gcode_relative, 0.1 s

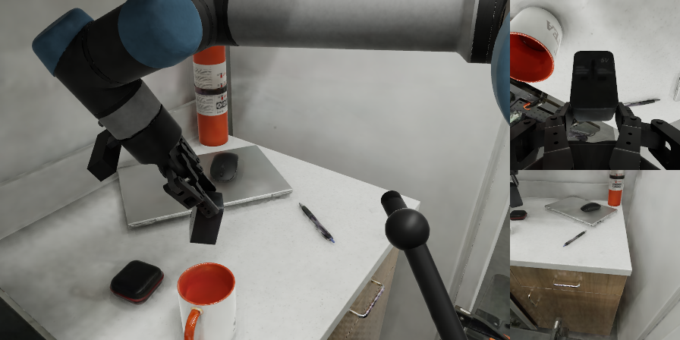R 561 172 182, -32 -41 -85, 74 -67 5, 44. Camera 165 543 549, 54 -67 -51, -78 -63 0

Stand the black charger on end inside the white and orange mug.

G91 G1 X-7.2 Y9.4 Z-5.2 A-0.9 B1.1 C0.2 S4.2
